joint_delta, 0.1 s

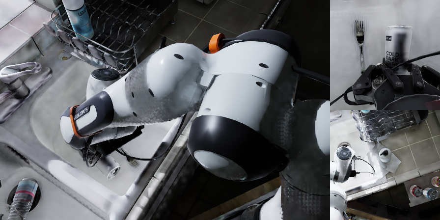R joints 45 25 -5 -125 42 147 -18, 401 398 -117, -17 32 -93, -34 87 36, 56. Camera 17 319 754, 46 -19 -87, -39 -92 0

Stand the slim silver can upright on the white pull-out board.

R512475487478472483530499
